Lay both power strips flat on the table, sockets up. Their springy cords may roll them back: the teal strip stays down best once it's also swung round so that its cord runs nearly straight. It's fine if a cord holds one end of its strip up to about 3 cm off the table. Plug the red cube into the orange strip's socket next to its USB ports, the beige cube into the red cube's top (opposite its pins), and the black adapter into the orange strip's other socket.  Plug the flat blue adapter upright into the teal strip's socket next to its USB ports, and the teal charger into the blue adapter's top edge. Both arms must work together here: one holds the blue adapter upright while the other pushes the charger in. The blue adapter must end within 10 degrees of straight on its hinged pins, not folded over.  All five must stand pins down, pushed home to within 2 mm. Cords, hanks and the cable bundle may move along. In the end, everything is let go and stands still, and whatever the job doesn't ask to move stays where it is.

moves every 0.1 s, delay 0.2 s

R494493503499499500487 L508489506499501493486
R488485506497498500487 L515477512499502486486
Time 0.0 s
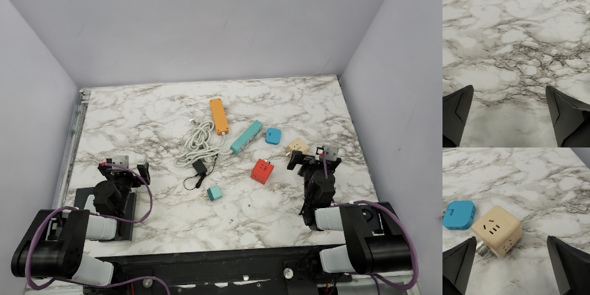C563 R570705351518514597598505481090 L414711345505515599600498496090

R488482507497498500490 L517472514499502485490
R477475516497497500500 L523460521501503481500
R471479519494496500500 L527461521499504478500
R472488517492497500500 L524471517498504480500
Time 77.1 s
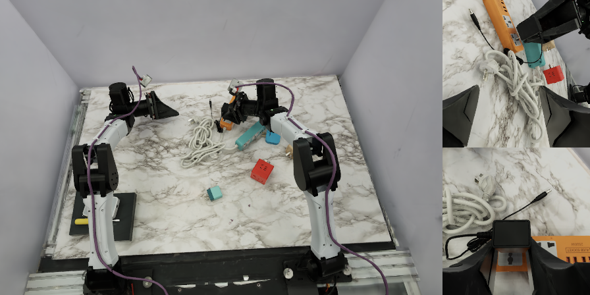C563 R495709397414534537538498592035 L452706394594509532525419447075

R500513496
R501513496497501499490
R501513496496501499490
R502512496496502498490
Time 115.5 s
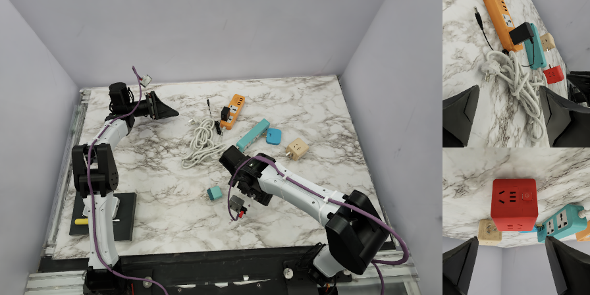C563 R526707331517595527415501552086 L452706394594509532525419447075

hold
hold
R501511503500501501500
R501519505
R501524507501501501500
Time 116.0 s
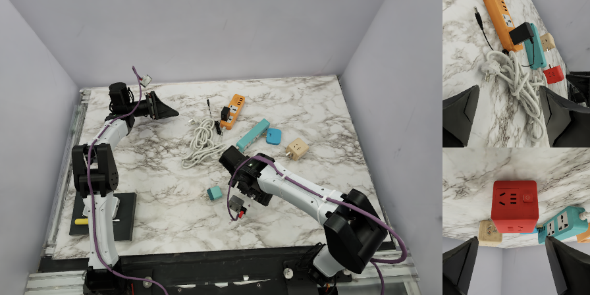C563 R526707331518595526415501552086 L452706394594509532525419447075

R500522508
R500517510503500503500
R500513510503500503500
R500511509502499502500
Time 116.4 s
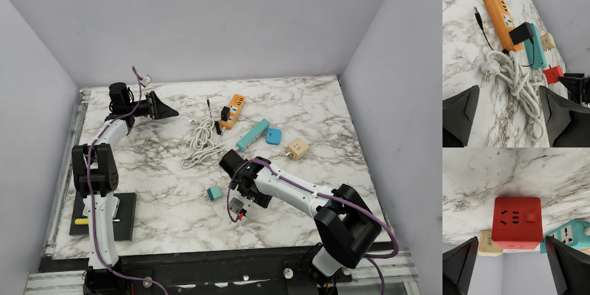C563 R527714331519595525415503553086 L452706394594509532525419447075

R499509508
R499508507501498501490
R500508506501498501490
R500509506501498501493
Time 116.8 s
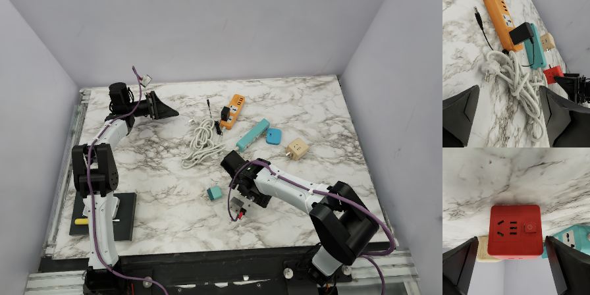C563 R527718333518595526416501554084 L452706394594509532525419447075

R500508506
R500505505
R499502505
R499500504
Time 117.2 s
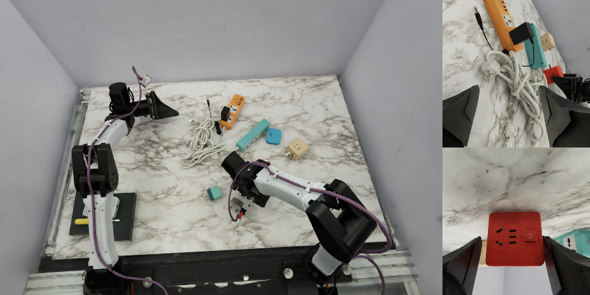C563 R527721333518595527416500554076 L452706394594509532525419447075

R500500504
R500500503
R500500503
hold
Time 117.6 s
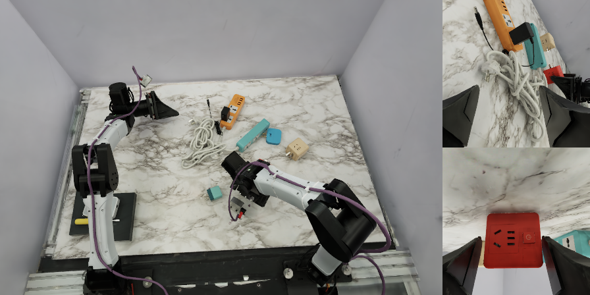C563 R527721334517595527416500554076 L452706394594509532525419447075

hold
hold
hold
hold
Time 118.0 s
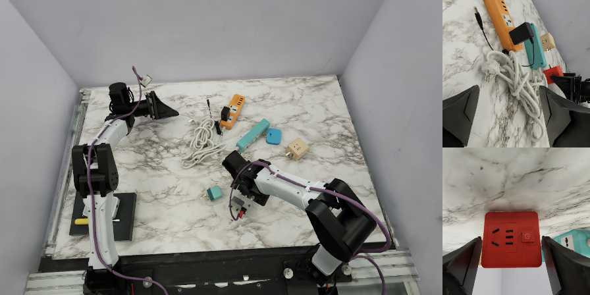C563 R527721335517595528415500552076 L452706394594509532525419447075

R500500499499501500460
R500500499499501500460
R500485499499501501460
R500470500500501501460
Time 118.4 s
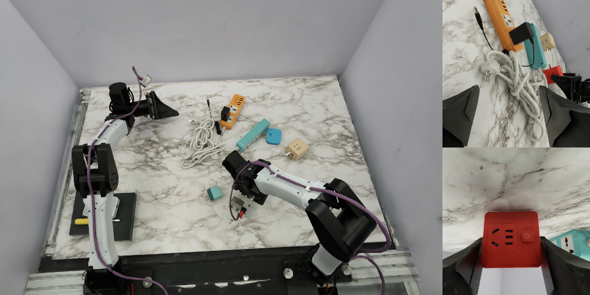C563 R527721335517595528415500552062 L452706394594509532525419447075

R500457501500501501460
R497444506503505505460
R495436512507508508490
R496443511507509509490
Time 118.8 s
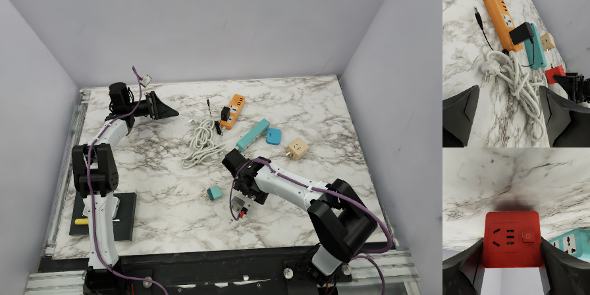C563 R528717334518595524415503552060 L452706394594509532525419447075

R497447513508513511490
R498450515509517513490
R496450519511520517490
R494450523513522519490
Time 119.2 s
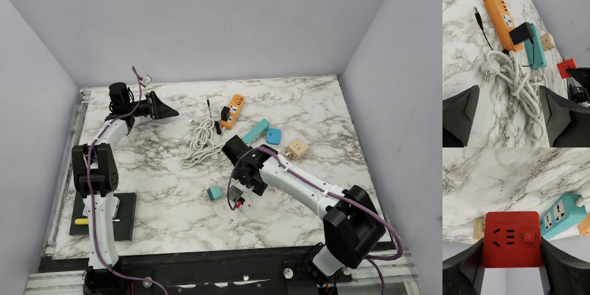C563 R526704338513595528419494558060 L452706394594509532525419447075

R493454522513522520490
R492456523514523520490
R491459523514523521490
R490461525514523521490
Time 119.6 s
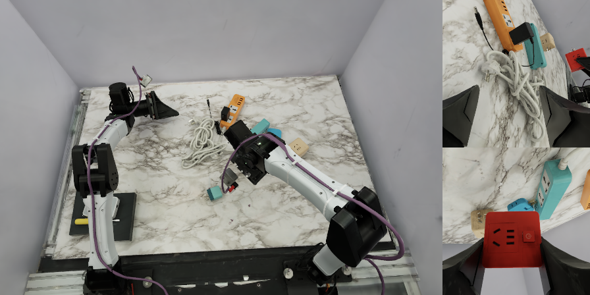C563 R524695344505594534433478571060 L452706394594509532525419447075

R489463527515523522490
R488464530516523522490
R486467531516524523490
R486469532516524523490
